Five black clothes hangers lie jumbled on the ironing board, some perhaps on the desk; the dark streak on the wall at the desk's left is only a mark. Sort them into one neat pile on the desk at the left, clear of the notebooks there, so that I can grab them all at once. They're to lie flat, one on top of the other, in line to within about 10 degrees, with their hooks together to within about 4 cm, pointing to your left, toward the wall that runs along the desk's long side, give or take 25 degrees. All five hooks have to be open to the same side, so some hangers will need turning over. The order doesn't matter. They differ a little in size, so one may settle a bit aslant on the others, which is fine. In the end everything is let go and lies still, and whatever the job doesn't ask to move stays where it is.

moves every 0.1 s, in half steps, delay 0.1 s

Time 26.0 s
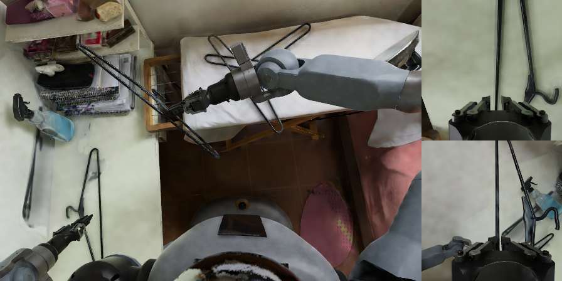C575 R449650303405511471490579561008e596607288 L369721241510585551403520486019e401604142

R482480484488500505493e490504505
R491492493e496502502
R496500496
hold
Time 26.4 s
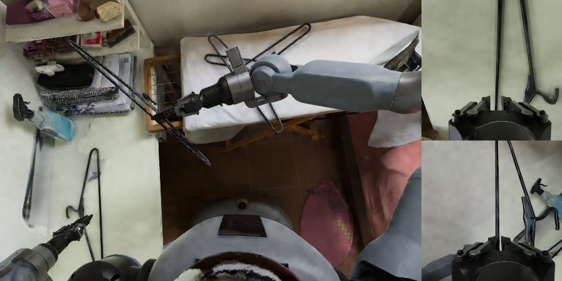C575 R445646300405505471487583555008e594608289 L369721241510585551403520486019e401605142

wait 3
L526500518507498491500e502512498
L593488568525496470500e509544493
L673458631549494443500e521584490
L724402680571492421500e530620493
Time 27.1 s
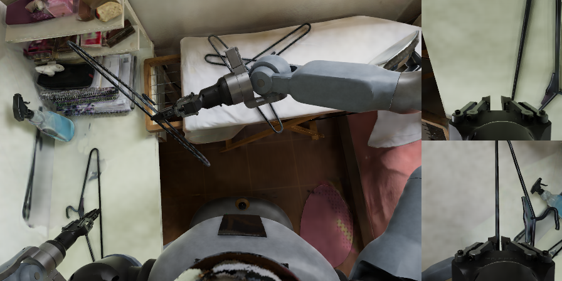C575 R445646300405505470487583555008e594608289 L377720247517580558406530486019e402608141

L731332696586492408500e537642505
L631382616553496445500e523590508
L610352598553498445500e524592518
L614280606573494421500e535618531
